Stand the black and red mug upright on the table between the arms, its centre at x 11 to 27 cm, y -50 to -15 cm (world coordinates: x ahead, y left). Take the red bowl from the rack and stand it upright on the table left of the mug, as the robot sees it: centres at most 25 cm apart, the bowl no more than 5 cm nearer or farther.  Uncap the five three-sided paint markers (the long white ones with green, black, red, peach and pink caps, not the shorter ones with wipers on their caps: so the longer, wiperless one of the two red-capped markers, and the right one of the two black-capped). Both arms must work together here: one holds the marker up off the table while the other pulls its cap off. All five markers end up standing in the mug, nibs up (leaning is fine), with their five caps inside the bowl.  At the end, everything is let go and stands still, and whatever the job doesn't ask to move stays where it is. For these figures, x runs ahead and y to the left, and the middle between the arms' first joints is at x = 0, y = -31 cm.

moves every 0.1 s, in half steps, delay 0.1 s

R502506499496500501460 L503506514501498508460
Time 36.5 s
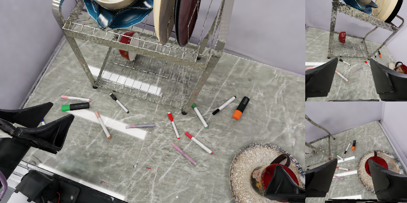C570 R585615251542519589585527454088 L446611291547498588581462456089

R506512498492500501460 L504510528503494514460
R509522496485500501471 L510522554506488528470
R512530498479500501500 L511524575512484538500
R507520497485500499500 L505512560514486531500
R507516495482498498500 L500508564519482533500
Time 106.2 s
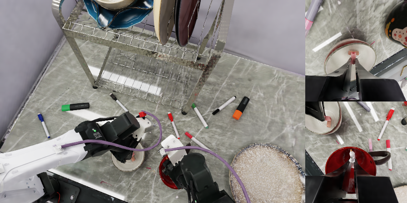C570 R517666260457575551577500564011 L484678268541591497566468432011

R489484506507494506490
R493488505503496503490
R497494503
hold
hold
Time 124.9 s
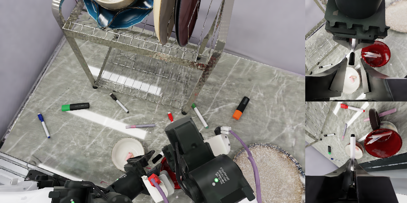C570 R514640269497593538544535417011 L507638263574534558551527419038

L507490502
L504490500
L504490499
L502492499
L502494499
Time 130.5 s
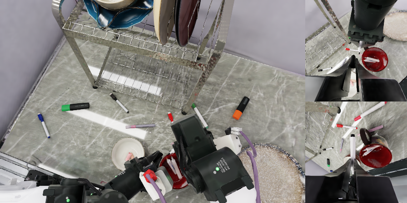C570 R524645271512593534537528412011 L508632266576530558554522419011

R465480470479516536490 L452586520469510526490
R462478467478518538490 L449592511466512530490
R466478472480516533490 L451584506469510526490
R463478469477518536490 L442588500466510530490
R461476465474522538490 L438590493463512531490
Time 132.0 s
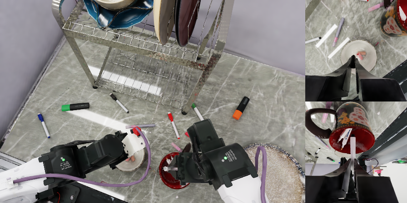C570 R518653255478597495498494400011 L482666272555577532546504411011

R496518506511496513490 L493556488489504506490
R496512506511494513490 L498548490491504504490
R494506507511494511490 L499538492492504501490
R493504505509494512490 L499534492492504501490
R491496504508494510490 L496530491492502501490
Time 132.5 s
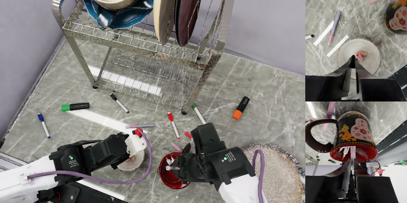C570 R520660256477597496496495400011 L482673272554579530546503411011

R492496501508494510490 L495530491493502503490
R492498501506494511490 L494534489493502503490
R495504498505494509490 L492538490493504503490
R495502498505496509490 L492538490491502504490
R493498498505494509490 L492532490491502504490
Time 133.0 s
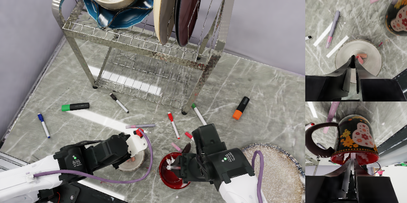C570 R520662256477597497496496400011 L483675272554578530546503411011

R491492499505494509490 L492524490493502503490
R489488500506494511490 L490520491493504503490
R489488500505496509490 L489520489493504503490
R489488498504496509490 L487520488491502505490
R489488498504496509490 L487520488491502505490
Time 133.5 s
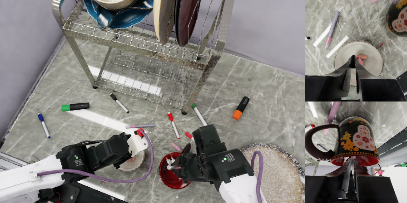C570 R521663256476597498497497400011 L484676272555578530546502411011

R490488497504496509490 L488518490491502505490
R493490498503496507490 L490514491493502505490
R496492500 L493510492
R498496501 L493506494
L494504496
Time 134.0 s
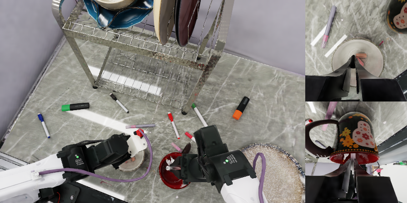C570 R519662256472596499499498400011 L483678271554579527545500411011

L495502498
hold
hold
hold
hold
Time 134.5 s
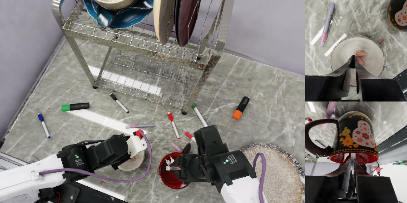C570 R519662256472596499499498400011 L482679271553581526545500410011

hold
R500500500501500497518 L503498501502500499517
R500500500501500497518 L503498501502500499517
R500500500501500497516 L503498501502500499515
L503498501
hold
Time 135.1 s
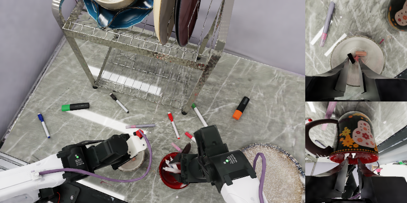C570 R519662256472596499499498400028 L482679271553581526545500410027

L503498501
hold
R503492501 L500484500
R503482501 L497470499
R504464500 L492442496
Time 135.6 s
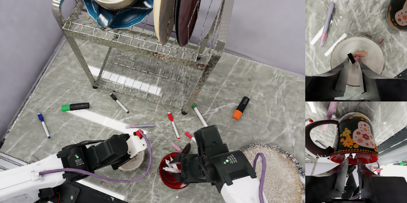C570 R520662256473596499499499400028 L481679271553581526545500410027

R506444500 L492414495
R504434492 L507402502504508492500
R500434478 L515410505504514492500
R496454455 L533438513504528492500
R489468438493502498500 L548456518505540492500
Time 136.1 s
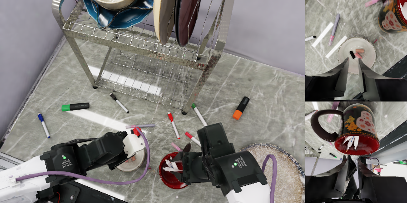C570 R520653256472596503499502400028 L483666271556578526542500409027

R486482439493502498500 L566468527506548487500
R485498442490502497500 L577472529507554485500
R493510458488502496500 L588472529509558478500
R498516473488504496500 L596466532511560472500
R500514483489502498500 L599468531512562470500
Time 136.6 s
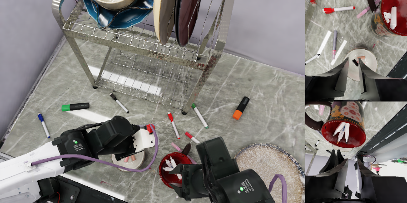C570 R518648249472596504499503400028 L491665275563577512519500402027

R501514485490502497500 L600470533511562468500
R499512485490500497500 L599476531511562468500
R499512485490500497500 L597480532511562468500
R499512485491500499500 L595486531511562468500
R500510489493500498500 L594490529511562468500
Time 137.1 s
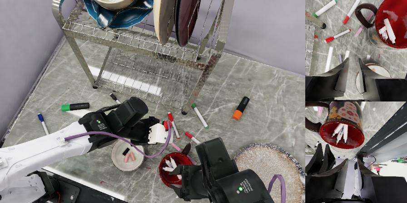C570 R518649248472596502498502400028 L507666282572569492487502401027

R500508494 L592498528511562468500
R499504498 L585500526510560469500
L564494517507548474500
L549494511504542477500
L538494505501536480500
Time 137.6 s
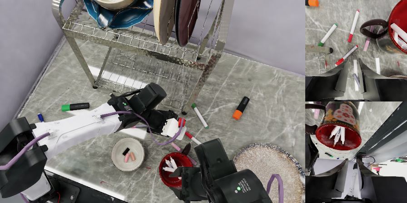C570 R518650247473596500498499400028 L521670288575561474459511409027

L536498506500534483500
L529504504499528485500
L522504502498524488500
L515496499496518491500
L513492500495516491500
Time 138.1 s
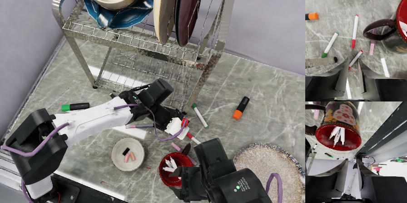C570 R518650247473596499498499400028 L527672290574557464447517417027

L513492501495516491500
L514494503495516491500
L514500503495516493500
L511500500493514494500
L506496498493512494500
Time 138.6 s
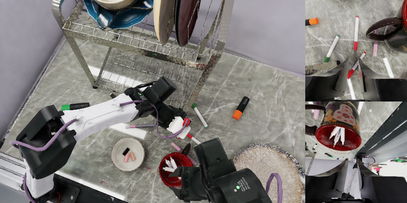C570 R518650247473596499498499400028 L530673291573556460442519421027

L503492497492510495500
L500488496492508495500
L501486497492506495500
L501488497492504495500
L501488497492504496500
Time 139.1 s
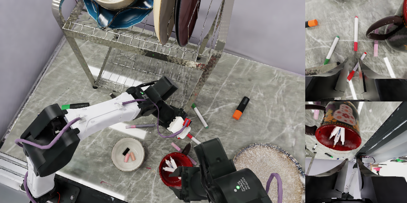C570 R518650247473596499498499400028 L530674291572555458440520423027

L501490497494504496500
L501494497495504498500
L499498496
hold
hold
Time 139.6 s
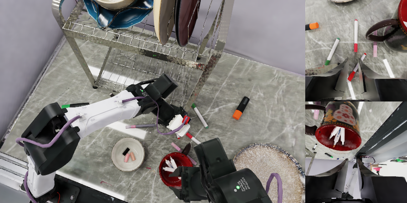C570 R518650247473596499498499400028 L531672291572553455439518423027

hold
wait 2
L508506499
L517512494
L531526486
L542532480
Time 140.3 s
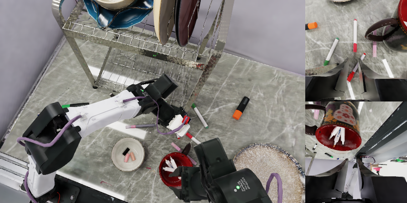C570 R518650247473596499498499400028 L531674290572553454438517423027

L542528480
L540524481
L536518489506498498500
L533516496506496498500
L529518498506496500500
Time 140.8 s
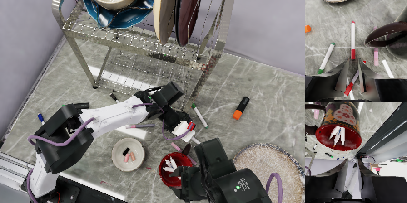C570 R518650247473596499498499400028 L536679286571552452437517424027

L525516497506494500500
L522516496506494500500
L520516497506494500500
L518522497505494502500
L512526498504494505500
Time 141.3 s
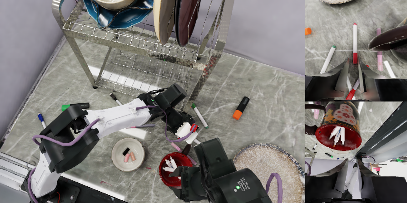C570 R518650247473596499498499400028 L539681286572551452437519425027

L509522496504494505500
L508514499503494503500
L508508499505496502500
L506510500503496503500
L506510498504496505500
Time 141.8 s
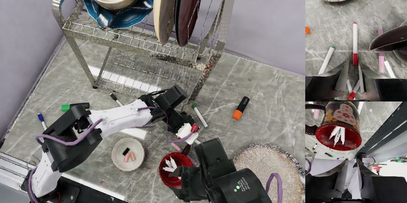C570 R518650247473596499498499400028 L539683286572551453437519424027

L506508498503496503500
L504508499503496503500
L500508500
L496508501
L494508500
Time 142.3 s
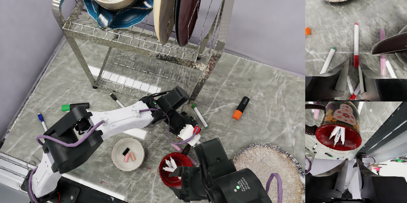C570 R518650247473596499498499400028 L541683286573552455438520424027

L494508500
L494508500
L494508500
L494508500
L494508500
L494508500
L494508500
R500500500500500500510 L493508498499500503473
R500500500500500500510 L495510498499500503473
R500500500500500500508 L496508500501500502483
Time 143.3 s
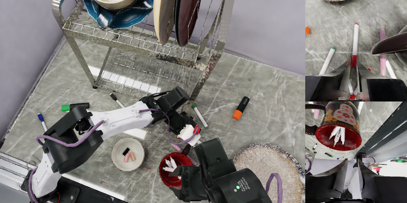C570 R518650247473596499498499400034 L541683286573552455438520424015

L497508497499500503490
R500500500503494497500 L496502500499500503490
R498500501505488492500 L496496500499500503490
R498502501513476484500 L496484500
R499502503519464476500 L497472497
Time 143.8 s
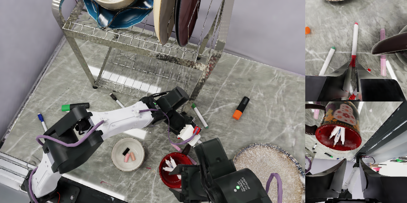C570 R518650247474597499499499400038 L541683286573552455439520424011

R502500506524458472500 L497460497
R504496511527454469500 L497446499
R507494514526454467500 L498434501
R510494515528452466500 L498420501
R512494515525452465500 L491408504501498497490
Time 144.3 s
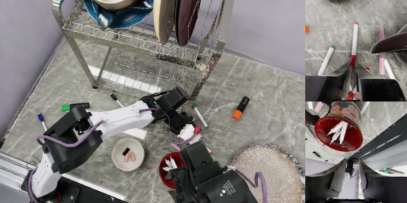C570 R517651245486599504523507403038 L540683286571554455438517423011

R516494513525452463500 L484394508502494495490
R515490516525450463500 L474384516502488495490
R515490516524450461500 L462380523500484494490
R517490517524452461500 L450392525497480497490
R519490516521452460500 L443404526491480499490
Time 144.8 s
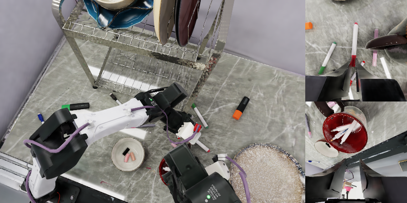C570 R517652246501599514551511415038 L535675287570558459442514420011

R521488516521452460500 L441416520489480500490
R520486518521452458500 L443418513487480500490
R520484518521452458500 L443422508485482499490
R520482518520452456500 L447420507482482498490
R522482518517452455500 L450422504480484497490
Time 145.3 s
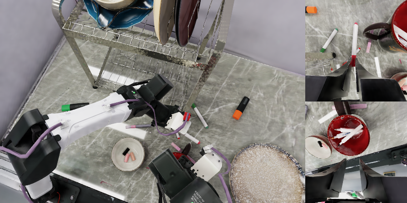C570 R518652246514596524574506433038 L523668290572561465453506412011

R520480520517452455500 L450426497476484498490
R520478520517454455500 L453428490473486497490
R520476520517454453500 L456428485470488494490
R520474520517454453500 L460426479467490493490
R519472521517454453500 L464424473465490492490
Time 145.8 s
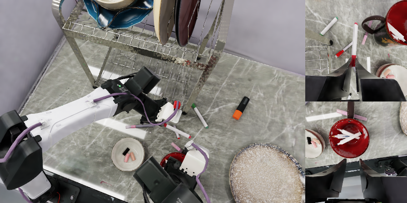C570 R519652247525590535589492456038 L514664292571562468464493407011

R519472521516454451500 L469424469462492491490
R519470521516454451500 L471424464460492489490
R517470522515456449500 L474422460457494488490
R515468522513456450500 L478422459455494489490
R513468523513456450500 L481420456455496489490
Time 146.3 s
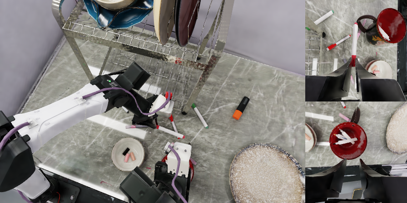C570 R520651247533582546594473480038 L507661290572559463473474407011

R512466521513456448500 L485418454455496489490
R510464520514456448500 L489416453455498489490
R508464521514456448500 L492412452455498489490
R505464519514458448500 L496410450455500489490
R503464520514458448500 L499406451455500489490
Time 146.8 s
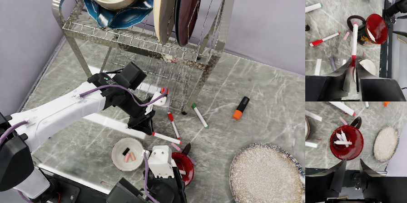C570 R520648248538573557587452504038 L504658283571553454480452414011

R501464519514460446500 L505404451456500491490
R498464518514460446500 L509402450456500491490
R496464517516460445500 L514402446457502493490
R493462515516460445500 L516406441456504495490
R488460513518460444500 L518406434456508497490
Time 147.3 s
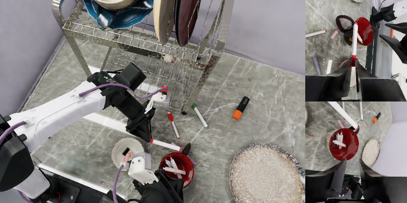C570 R518645249539562568570432522038 L503653277570547446487434426011

R483460513518460446500 L519410431456508497490
R490466512516470458500 L515424449464506494490
R490466512518474461500 L512432453467506497490
R490466512517478466500 L512434459469506497490
R486468509517478466500 L514436458471506496490
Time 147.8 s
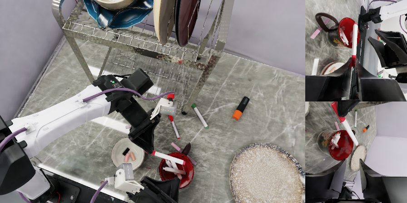C570 R515642249537552577547418532038 L504647268565542437490422438011

R488472509517480470500 L514438463474506495490
R488472509517482470500 L513442467476506494490
R488470507517482472500 L514444475479504491490
R483468506517482470500 L513444478481504490490
R482468504517480470500 L513446478481504490490
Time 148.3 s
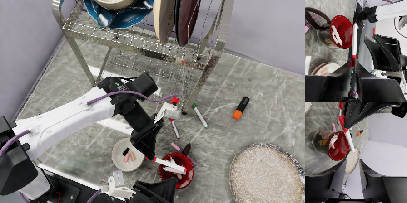C570 R513640249535545582533412535038 L505645263562541433494417444011

R483470506517482472500 L513446482482504487490
R485468506518484474500 L512446487484502487490
R489472506516488481500 L511448489485502484490
R493476505516492485500 L512448491487502483490
R496478506515494490500 L512448491487502483490
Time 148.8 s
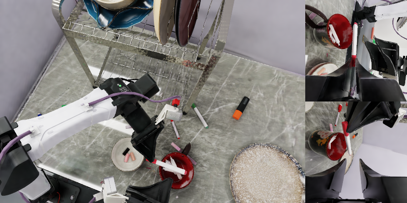C570 R511639249532541586520409536038 L505645262560540431495416446011

R498480505515496490500 L510452492488502485490
R498480505514496491500 L505462492491502486490
R498480505514496493500 L503474490493502492490
R498482505512496493500 L500484494496502495490
R500486504511498494500 L499490496
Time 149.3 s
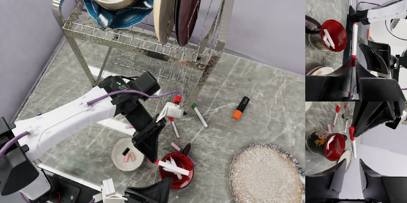C570 R511637249532537587517407533038 L507639261562533429490414451011

R499490503507500497500 L499494498
R499494503
hold
hold
hold
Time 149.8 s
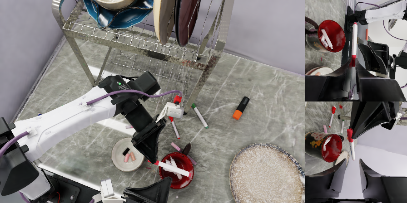C570 R510636250532533589514406530038 L507638261562532428490413452011

hold
R502504510
R504510522
R506514534
R510516539
R510512539
R506506534500498506500
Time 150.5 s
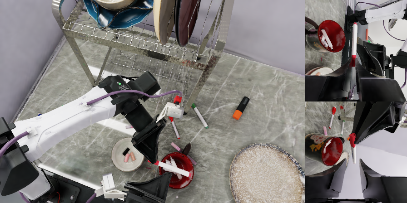C570 R511639253533532589512405530038 L507638261562532428489413452011

R504500526499498509500
R505500524499498509500
R505502524499498509500
R507506523498498507500
R508506521496498508500
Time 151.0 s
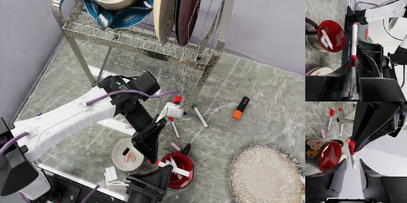C570 R512640257533531589512405529038 L506638261562532429489413451011

R504502516497498510500
R502500510497498510500
R500500506497498510500
R501500504497498510500
R503500503495498510500
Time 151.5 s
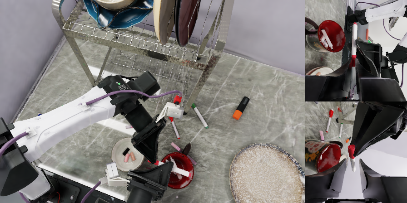C570 R512640259533531589511405529038 L506638261562532429489414451011

R503500503495498510500
R503500503497500510500
R501502502498500507500
R498506501
R498506501
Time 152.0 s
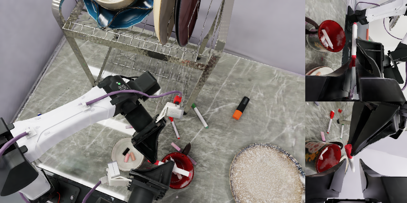C570 R512640260531533589515406530038 L506638261562533429489414451011

hold
hold
hold
hold
R502500499499500498462
R502500499499500498462
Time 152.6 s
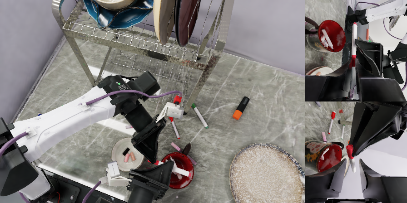C570 R512640260531534589516406530031 L506638261562533429489414451011

R502500499499500498476
R501496502501500497490
R501496502501500497490
R501496502502500499490
R510496498502502493490 L494502502497498503490
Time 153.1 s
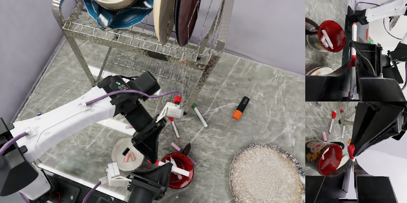C570 R512641260530535589515406531011 L507638261562533429489414451011

R520494497500504489490 L491504504498498507490
R530494495500506483491 L486506503497496510490
R537492495499506479491 L484506502496496512490
R542492493499508475490 L479508501497496514490
R548490492498508473491 L477508502496496517490
R550488492500508470491 L475508503496496517490
